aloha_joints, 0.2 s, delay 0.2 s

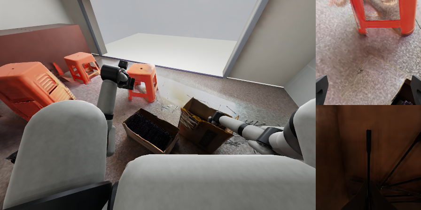R joints -22 35 -37 -66 -5 41 -58, 438 -279 55, -15 24 -96, 72 -63 -28, 2. L joints -11 19 6 -130 11 88 -2, 596 273 429, 74 11 -66, -4 -98 -21, 89. Torso joints 52. Base. Camera 63 60 774, 71 1 -71, 0 -100 0
[-0.192, 0.336, 0.102, -2.275, 0.183, 1.531, -0.040, 0.99, -0.381, 0.606, -0.653, -1.147, -0.090, 0.708, -1.009, 0.02, 0.052, 0.000, 0.000, 0.000]

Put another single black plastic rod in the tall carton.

[-0.192, 0.336, 0.102, -2.275, 0.183, 1.531, -0.040, 0.99, -0.380, 0.596, -0.649, -1.134, -0.100, 0.697, -1.016, 0.17, 0.052, 0.000, 0.000, 0.000]
